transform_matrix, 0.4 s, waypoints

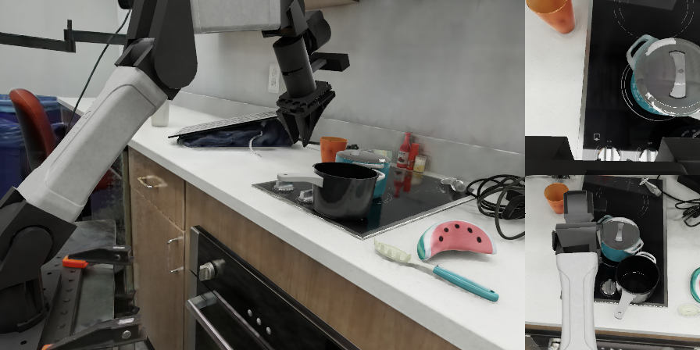R 467 216 110, 48 19 -85, 31 -95 -3, 28. Camera 135 -426 234, 35 89 -28, 93 -35 7
matrix: 0.818 0.313 0.483 0.467 0.251 -0.949 0.189 0.216 0.518 -0.034 -0.855 0.110; gripper: 0.028

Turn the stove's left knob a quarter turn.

matrix: 0.884 0.292 0.365 0.445 0.260 -0.956 0.136 0.223 0.388 -0.025 -0.921 0.075
